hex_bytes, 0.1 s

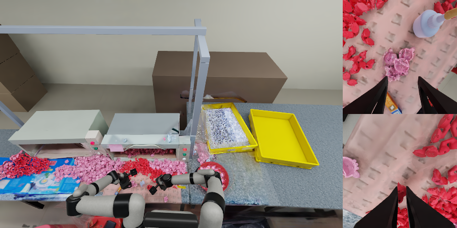R -71 1230 425, 0 100 -1, -67 0 75, 12. L -326 1200 437, 26 96 6, 52 -9 -85, 47. Camera 1255, -1 72 70, 100 1 0

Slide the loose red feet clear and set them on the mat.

7FF800806800800800EA58017FC8228077FE7FF76B
